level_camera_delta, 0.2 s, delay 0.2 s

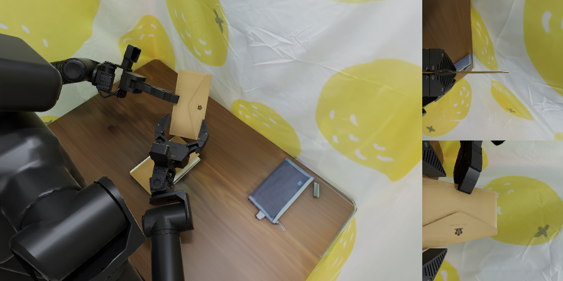R -79 694 554, 22 -7 97, 97 0 -22, 107. L -121 665 598, 93 14 -35, -16 -71 -69, 2. Camera 838, -1 84 55, 100 1 0

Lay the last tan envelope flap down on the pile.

R524495455499505500501 L492501488527512491498
